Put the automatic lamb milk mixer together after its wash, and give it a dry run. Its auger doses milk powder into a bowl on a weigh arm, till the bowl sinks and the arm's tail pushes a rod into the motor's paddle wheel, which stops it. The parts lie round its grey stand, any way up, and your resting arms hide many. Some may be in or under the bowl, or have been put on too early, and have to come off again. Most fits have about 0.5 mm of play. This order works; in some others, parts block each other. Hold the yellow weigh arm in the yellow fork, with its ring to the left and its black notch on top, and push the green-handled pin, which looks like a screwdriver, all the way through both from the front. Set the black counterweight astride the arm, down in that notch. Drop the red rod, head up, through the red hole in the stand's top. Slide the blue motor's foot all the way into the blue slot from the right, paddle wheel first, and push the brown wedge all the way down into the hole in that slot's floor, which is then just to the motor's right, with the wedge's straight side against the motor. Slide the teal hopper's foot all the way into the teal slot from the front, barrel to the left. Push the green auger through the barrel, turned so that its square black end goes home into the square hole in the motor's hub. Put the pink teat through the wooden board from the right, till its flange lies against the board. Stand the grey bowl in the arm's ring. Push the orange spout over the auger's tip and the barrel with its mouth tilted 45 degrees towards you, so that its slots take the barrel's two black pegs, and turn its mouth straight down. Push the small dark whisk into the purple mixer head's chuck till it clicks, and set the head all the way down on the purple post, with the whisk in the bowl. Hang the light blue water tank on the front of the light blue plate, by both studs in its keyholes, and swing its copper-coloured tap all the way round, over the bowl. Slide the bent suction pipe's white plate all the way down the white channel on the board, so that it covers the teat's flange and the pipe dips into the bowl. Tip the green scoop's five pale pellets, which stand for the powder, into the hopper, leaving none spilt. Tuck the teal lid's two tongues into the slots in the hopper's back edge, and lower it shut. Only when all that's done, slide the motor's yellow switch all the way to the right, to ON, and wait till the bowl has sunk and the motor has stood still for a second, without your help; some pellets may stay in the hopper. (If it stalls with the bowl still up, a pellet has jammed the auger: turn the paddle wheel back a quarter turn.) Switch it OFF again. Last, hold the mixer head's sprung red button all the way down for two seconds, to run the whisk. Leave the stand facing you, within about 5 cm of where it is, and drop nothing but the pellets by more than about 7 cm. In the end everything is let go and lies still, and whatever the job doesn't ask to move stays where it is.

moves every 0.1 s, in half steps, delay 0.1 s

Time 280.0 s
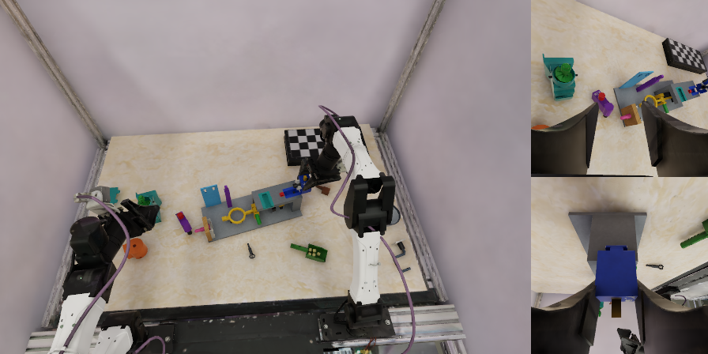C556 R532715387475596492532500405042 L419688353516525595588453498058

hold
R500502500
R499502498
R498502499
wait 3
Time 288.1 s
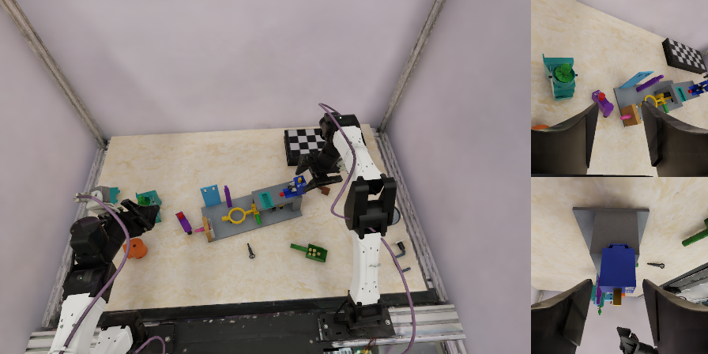C556 R532712388475597495532503405067 L419688353516525595588453498058

R521502506493500498500
R514508504491500498500
R511516501491500498500
R508526500489500497500
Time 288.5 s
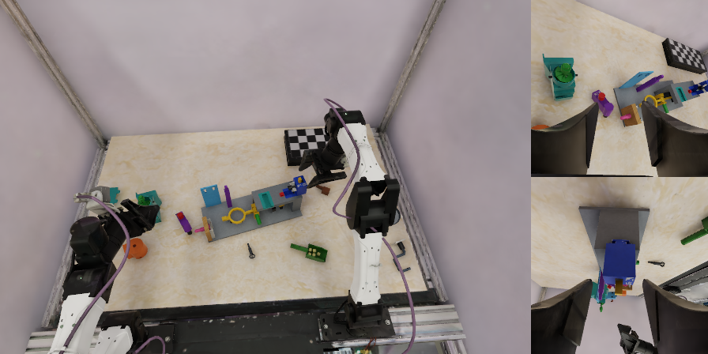C556 R534708389475597497532505405067 L419688353516525595588453498058

R506528500489500497500
R506528500489500497500
R505528503491500498500
R505524503493500498500
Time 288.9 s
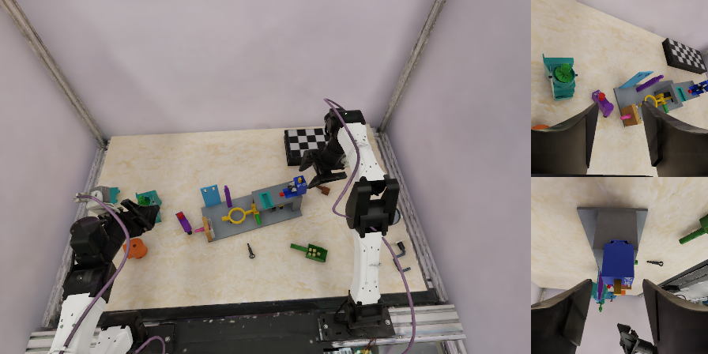C556 R534709388475597494532503405067 L419688353516525595588453498058

R504512501
hold
R502496501
R502496501
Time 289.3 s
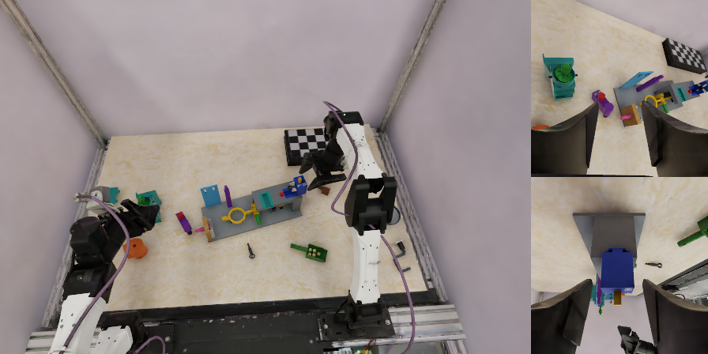C556 R534711388475596492532500405067 L419688353516525595588453498058

hold
hold
hold
R502496501502502508460
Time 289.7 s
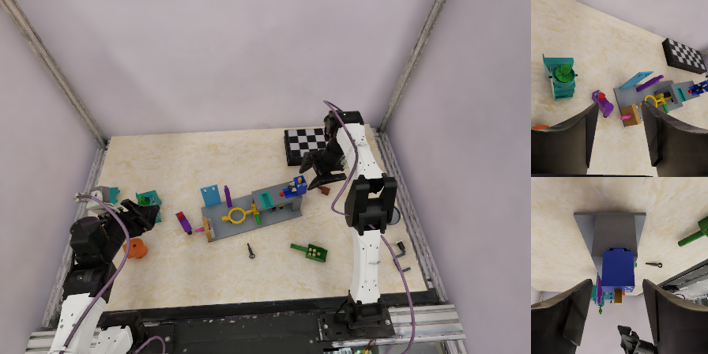C556 R534711389475597492532500405067 L419688353516525595588453498058

R505490503504502513460
R509490504506502521460
R510486505509504524460
R512484507510506528460
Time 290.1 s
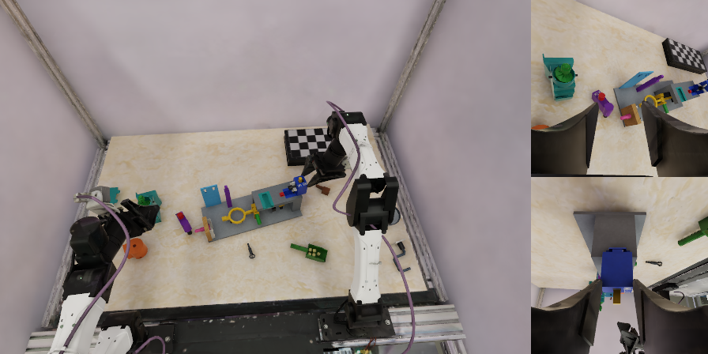C556 R535711389470595492532502405042 L419688353516525595588453498058

R514482511514506527460
R518482513516504527490
R525484514520504525490
R530488516522504527490
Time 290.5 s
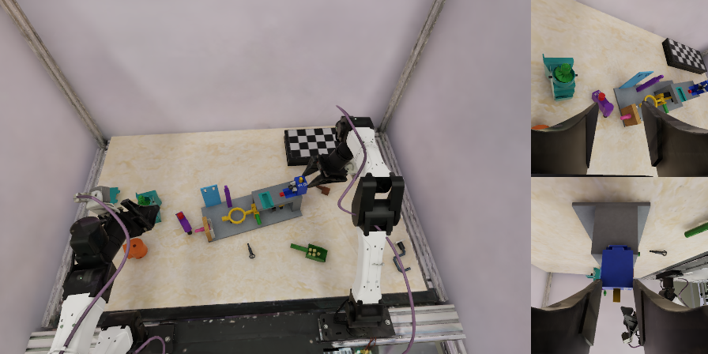C556 R535712388456589491528504404042 L419688353516525595588453498058

R535492519527504528490
R538500522529504529490
R541508527534504530490
R540518530536504529490
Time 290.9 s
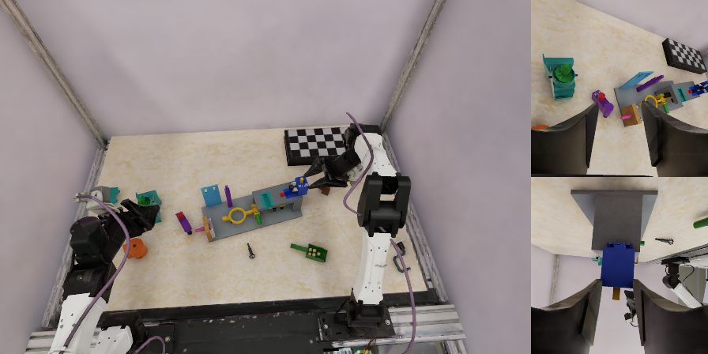C556 R536712387440580493522509403042 L419688353516525595588453498058

R539530532539504528490
R535538534540506524490
R532548532539506520490
R530546533536504508462
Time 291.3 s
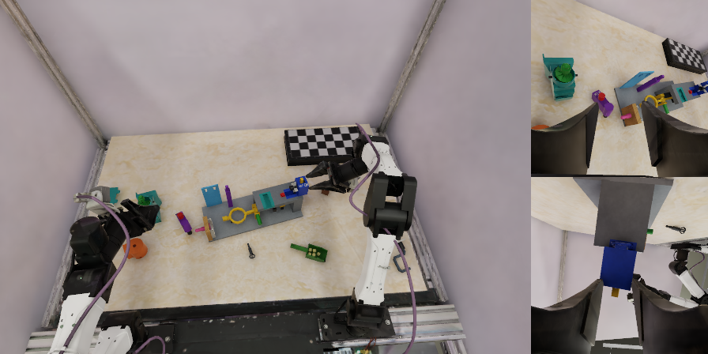C556 R538714387426567500515517403020 L419688353516525595588453498058

R501522533534502509500
R476508517522498512500
R500500500500500500500
R500500500500500500500
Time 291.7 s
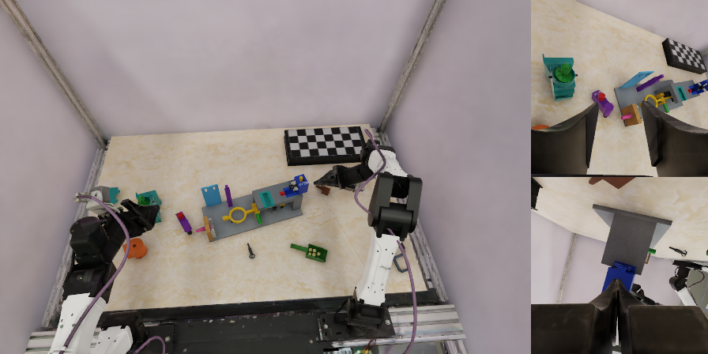C556 R543721391427567511512528405000 L419688353516525595588453498058

R502496501
R496500501
R496502499
R496500499
R492502500506502498500
R490502501508504493500
R490502501510506491500
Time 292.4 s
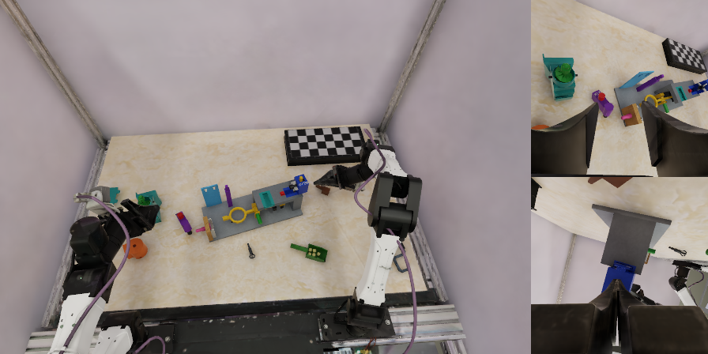C556 R543721391428568510513528405000 L419688353516525595588453498058

R491492505513508488500
R490478509519510486500
R489474512521510486500
R488476510519510488500
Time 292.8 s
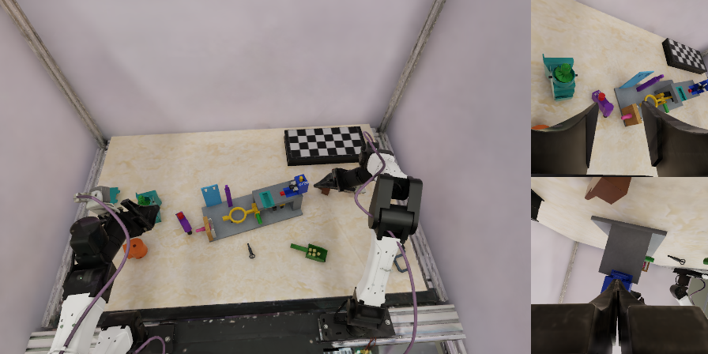C556 R543723391432572514511529405000 L419688353516525595588453498058

R488482510518510489500
R485486506516508489500
R478486504514508492500
R478484504513506494500
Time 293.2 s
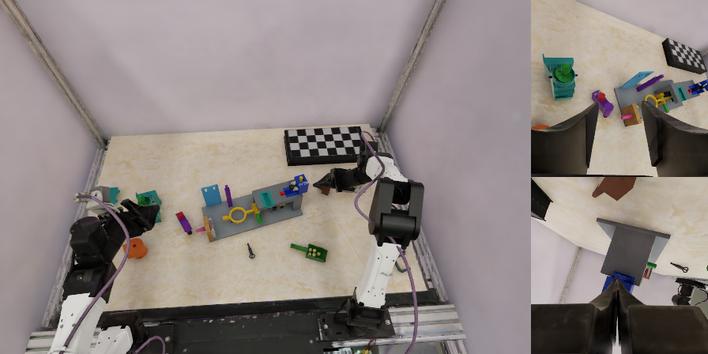C556 R543723391437575520510533406000 L419688353516525595588453498058

R478482504512504497500
R478480502510502499500
R475482499508502500500
R474482495508502500500
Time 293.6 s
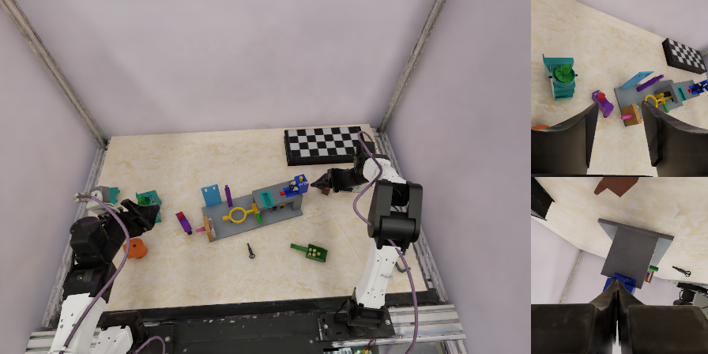C556 R541723391439576523509535407000 L419688353516525595588453498058

R476480497508502500500
R484480501509502502500
R488480503509502502500
R490482501509502502500
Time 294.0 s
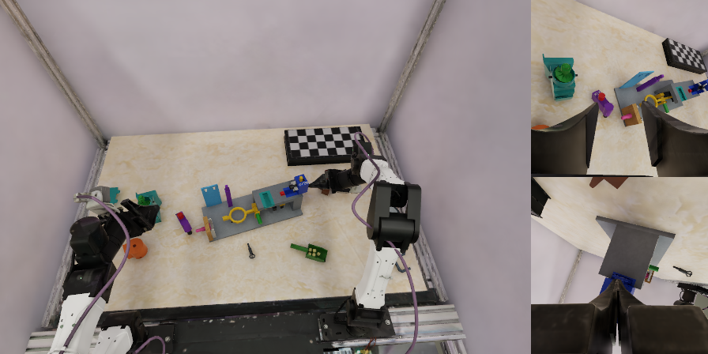C556 R539723391439576523509535407000 L419688353516525595588453498058

R490482501506500500500
R489482499506500500500
R490482501506500500500
R494486500
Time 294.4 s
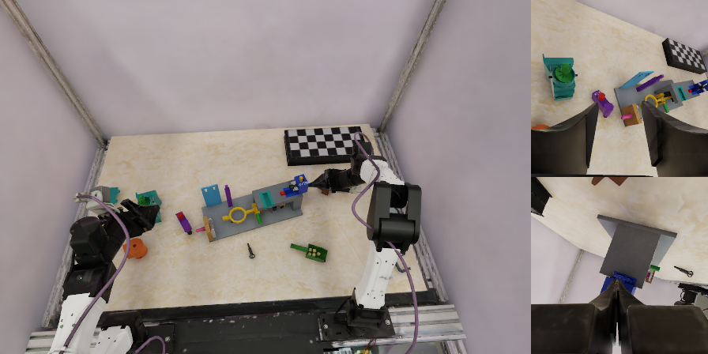C556 R538722391439576524509536407000 L419688353516525595588453498058

R498494501
hold
R500506500
R500506500
